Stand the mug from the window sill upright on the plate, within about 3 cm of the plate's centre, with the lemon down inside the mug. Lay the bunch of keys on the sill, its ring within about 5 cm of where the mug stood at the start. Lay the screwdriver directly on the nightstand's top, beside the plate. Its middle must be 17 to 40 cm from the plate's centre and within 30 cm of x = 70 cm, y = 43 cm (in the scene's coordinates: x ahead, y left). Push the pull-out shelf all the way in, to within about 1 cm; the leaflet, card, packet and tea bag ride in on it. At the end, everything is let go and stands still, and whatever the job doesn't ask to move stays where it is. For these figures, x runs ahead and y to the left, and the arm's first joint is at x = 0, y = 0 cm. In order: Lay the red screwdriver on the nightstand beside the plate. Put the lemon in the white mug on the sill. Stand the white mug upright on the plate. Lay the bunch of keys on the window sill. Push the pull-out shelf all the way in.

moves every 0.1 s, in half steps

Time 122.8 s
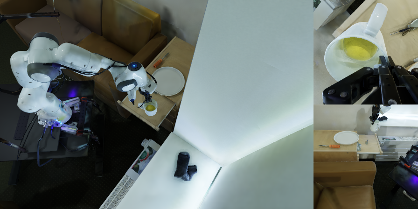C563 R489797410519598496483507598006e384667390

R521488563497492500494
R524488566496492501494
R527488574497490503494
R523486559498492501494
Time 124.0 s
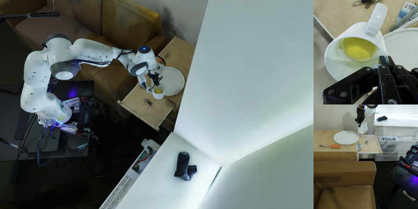C563 R501799442519598498471507595006e395678401

R532486564497492500494
R535486567497492500494
R540486576497492500494
R536484562498494501494
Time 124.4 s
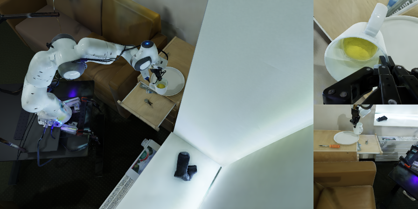C563 R505800453519598499467508594006e399683405

R537484566498494501494
R540484570498492501494
R544484575497490500494
R538484565497492500494
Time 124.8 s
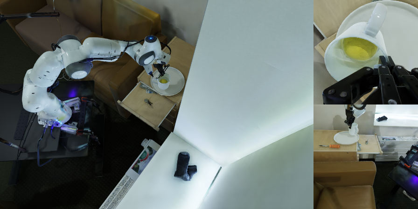C563 R510801464519598499464508593006e403690410

R536484559499492498494
R532484548500492500494
R532480541500492500494
R528478534498492501494
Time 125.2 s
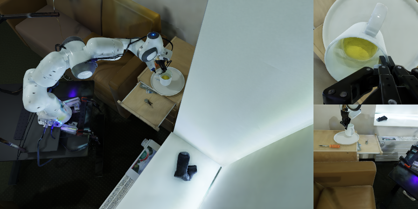C563 R513802472519598499462508592006e405696414

R524478529498492501494
R522476526497492500494
R519476523500492500494
R517476520500492500494
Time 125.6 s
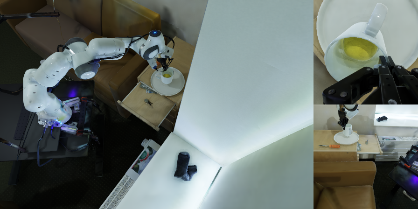C563 R515803476519598499461508592006e407700416

R515476518500492500494
R514476517498492501494
R512474514498494501494
R509474511498494501494
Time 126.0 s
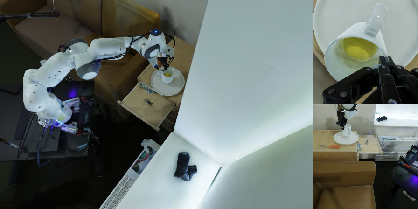C563 R517803478519598499460508591006e407702418

R508472506500494500494
R507472502
R506472501
R504472499500494500494
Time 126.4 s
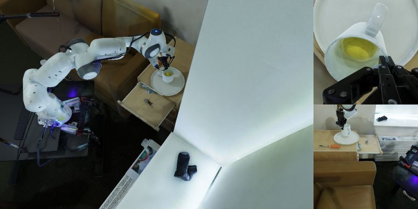C563 R517802478519598499460509591006e407703418

R502476499
R499482498
R496488498
R495492497
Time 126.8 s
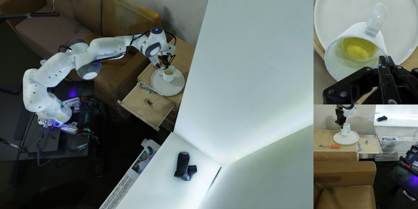C563 R518800479520598500458509590006e407703418

R495496494
R495496494
R495498497
R493500498
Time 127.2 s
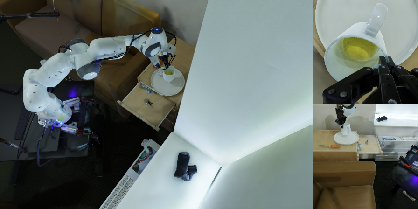C563 R518799478519598500458508590006e407703418

R492500499
R492502499
R494502499
hold
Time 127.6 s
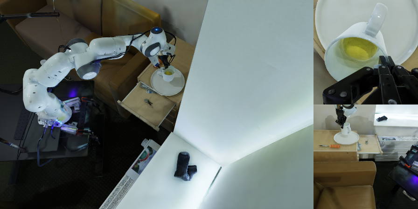C563 R517800478519598500458509590006e407702418

hold
hold
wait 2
R503520503
R503536503
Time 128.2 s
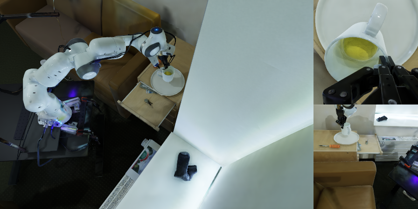C563 R517800478518598499458509590006e407702418

R502546506
R508542506
R511542507
R515540506
